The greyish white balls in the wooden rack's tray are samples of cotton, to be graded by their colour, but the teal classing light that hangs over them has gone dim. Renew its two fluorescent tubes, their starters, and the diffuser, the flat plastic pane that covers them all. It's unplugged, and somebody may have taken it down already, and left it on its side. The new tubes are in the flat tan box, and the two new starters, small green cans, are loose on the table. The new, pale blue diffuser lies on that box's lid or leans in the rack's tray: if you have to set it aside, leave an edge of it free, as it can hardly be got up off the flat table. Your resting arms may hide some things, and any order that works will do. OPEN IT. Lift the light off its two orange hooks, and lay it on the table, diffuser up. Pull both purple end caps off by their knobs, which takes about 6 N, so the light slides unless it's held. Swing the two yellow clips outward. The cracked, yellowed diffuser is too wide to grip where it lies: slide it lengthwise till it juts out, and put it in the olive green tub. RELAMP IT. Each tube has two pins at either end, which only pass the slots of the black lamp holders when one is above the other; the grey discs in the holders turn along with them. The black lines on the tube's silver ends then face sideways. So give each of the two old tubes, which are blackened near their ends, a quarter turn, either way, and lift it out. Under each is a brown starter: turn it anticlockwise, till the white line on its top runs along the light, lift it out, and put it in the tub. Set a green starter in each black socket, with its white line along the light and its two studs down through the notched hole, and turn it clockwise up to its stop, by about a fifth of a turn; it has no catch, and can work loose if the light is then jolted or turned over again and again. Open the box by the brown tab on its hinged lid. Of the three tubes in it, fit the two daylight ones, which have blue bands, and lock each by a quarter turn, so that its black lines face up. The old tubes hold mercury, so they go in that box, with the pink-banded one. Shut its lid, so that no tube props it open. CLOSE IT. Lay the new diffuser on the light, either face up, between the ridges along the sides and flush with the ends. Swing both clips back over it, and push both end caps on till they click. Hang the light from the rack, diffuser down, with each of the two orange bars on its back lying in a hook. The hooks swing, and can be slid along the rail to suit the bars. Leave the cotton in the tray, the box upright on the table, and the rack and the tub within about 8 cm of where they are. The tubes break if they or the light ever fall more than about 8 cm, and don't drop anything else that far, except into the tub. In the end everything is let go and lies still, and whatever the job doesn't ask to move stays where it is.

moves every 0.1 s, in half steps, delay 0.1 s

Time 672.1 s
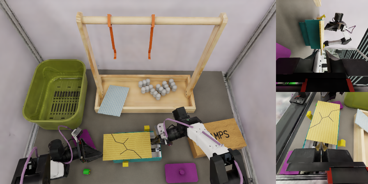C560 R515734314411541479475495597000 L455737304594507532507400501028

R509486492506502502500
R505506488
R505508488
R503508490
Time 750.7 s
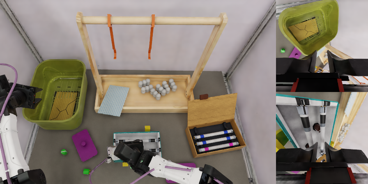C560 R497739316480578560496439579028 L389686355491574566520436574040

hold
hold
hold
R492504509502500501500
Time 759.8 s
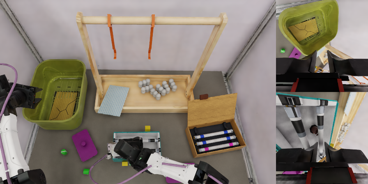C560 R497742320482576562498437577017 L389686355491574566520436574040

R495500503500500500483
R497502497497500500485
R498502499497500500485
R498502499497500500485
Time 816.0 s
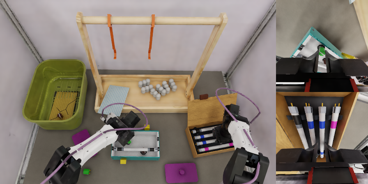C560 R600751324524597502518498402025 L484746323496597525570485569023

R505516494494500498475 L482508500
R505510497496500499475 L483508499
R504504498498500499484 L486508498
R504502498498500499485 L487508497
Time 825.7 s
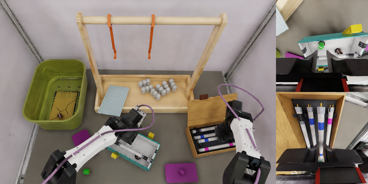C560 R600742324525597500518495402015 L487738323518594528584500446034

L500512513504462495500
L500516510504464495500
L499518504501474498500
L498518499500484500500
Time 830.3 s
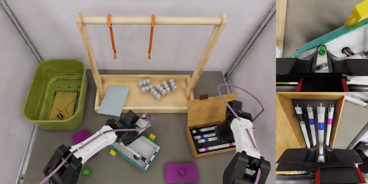C560 R600742324525597500518495402016 L488749324530594518551500414034

L507420501
L509432505505500494500
L508446506506500492500
L506460502505500494500
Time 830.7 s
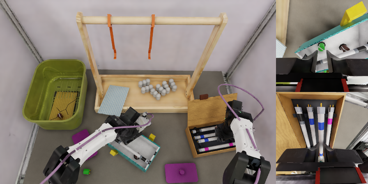C560 R600742324525597500518495402016 L488743324529594516551499414034

L507468504505500494500
L508468506508498494500
L511468509508498494500
L511468509508498494500
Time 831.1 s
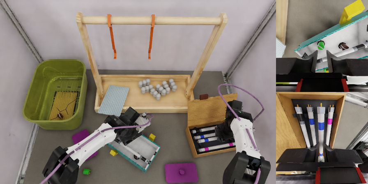C560 R600742324525597500518495402016 L487742323529594515550499414034

L511474509508498494500
L506486505
hold
L503506500
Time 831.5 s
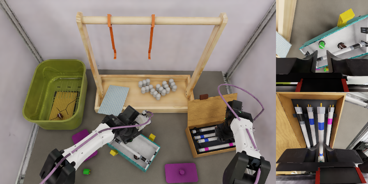C560 R600742324525597500518495402016 L488738324532593519550500414034

L502508501
L502508501
L500508503
L500508500
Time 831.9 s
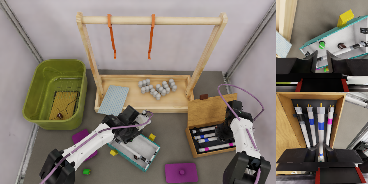C560 R600742324525597500518495402016 L489738325532593519551500414034

L497508500
L497508497
L496508499
L497508497
R484490494497486500490 L479484491496496505500
R468480489496474499490 L464460483492492506500
R457472485493466499490 L454442477491488508500
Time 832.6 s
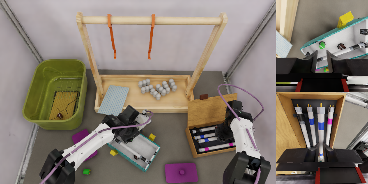C560 R600742324525597500520495402016 L489738324532593519551500414034

R444460482493460499490 L434428482495482503500
R443456478491458498490 L420422493503474497500
R447458479491460498490 L413430495505472497500
R447460482493460496490 L405446489503472500500
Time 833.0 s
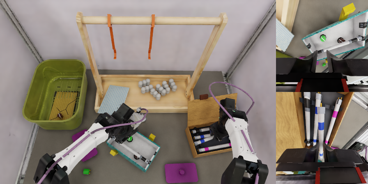C560 R591737324525597505537495407016 L481730323530593520558499419034

R449462483493460496490 L406464479497474503500
R449464483493458496490 L404474475493474505500
R449466483493458496490 L401474475495474503500
R449468483494458495490 L401468475495474503500
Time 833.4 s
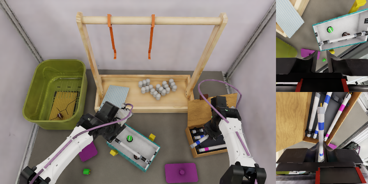C560 R582732323524597509554494416016 L468723322528593526569500427034

R450470485494460495490 L405468473496476502500
R452472486494460495490 L405466473496476502500
R453474487494460495490 L405470470495476503500
R457476485495462493490 L408472470493478502500
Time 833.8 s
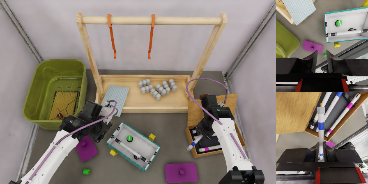C560 R574728323523596513569493428016 L454717321524592531578500438034

R455478486495462493490 L409472469493478502500
R455478486495460493490 L409472469493480502500
R458478488497462495490 L416470469494482501500
R456480490497460495490 L418466471496484499500
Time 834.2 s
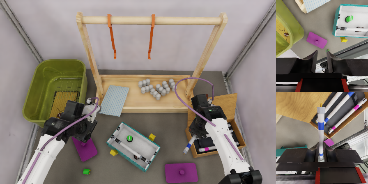C560 R565725322521596517582492443016 L440713319518592534587501451034

R456482490495460493490 L421460473497484497500
R456482490497462495490 L425456477498486496500
R455486491497462495490 L426450486504484495500
R456490490495462493490 L425450490507482495500
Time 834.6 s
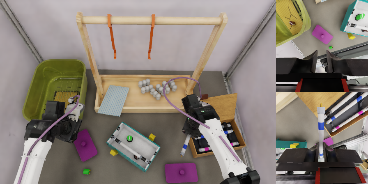C560 R557722322518596521591492459016 L426709317513593535593500464034

R454492490494460492490 L424450494508480496500
R444492492494454492490 L450460495505488497500
R438496493494450492490 L480472493
R431502492492446491490 L504486493501508496500
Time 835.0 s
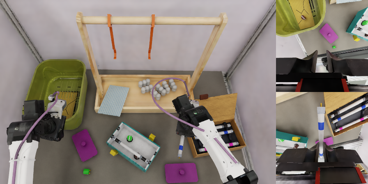C560 R549719321514596526597492477016 L414703317508591540597502478034

R428504492492444491490 L508492494500508497500
R427504494492442491490 L508490496501508496500
R427504494492442491490 L507490495500506497500
R425508493492440491490 L505490497500506497500
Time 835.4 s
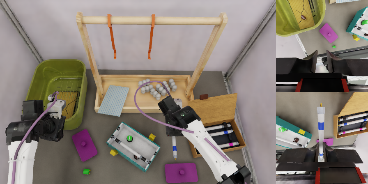C560 R537717320509595529599490504016 L414703316509591540597501476034

R424510491491440492490 L504492498
R421514492491440492490
R418516492492440494490
R418518492492440494490
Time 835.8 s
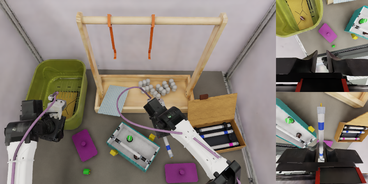C560 R525717320503595530594487531016 L415702316511591540597500474034

R417522491491440495490
R414526494493438496490
R413532495493438496490
R410536496494438498490
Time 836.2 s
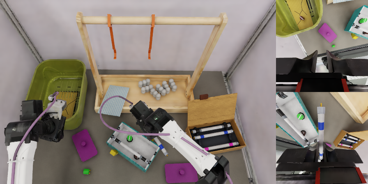C560 R513719319497596528579485559015 L415702316511591539596500474034

R405538499496440499490
R428532500497456500490
R436538502499464502490
R446540499497470503490
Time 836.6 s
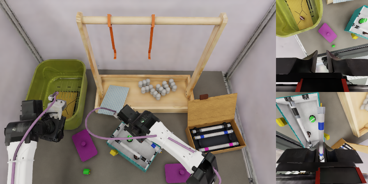C560 R502723318492596526564485576015 L415702316511591539596500474034

R446542502497472503490
R453542500496478502490
R466546497494484501490
R477542496496490502490
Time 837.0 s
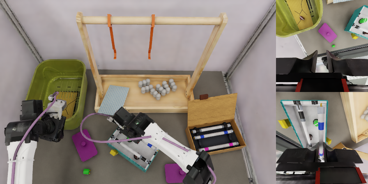C560 R498726319490596526557485581015 L415702316511591539596500474034

R484540494496494502490
R489546491496494499490
R492546488494494498490
R493544489494494498490
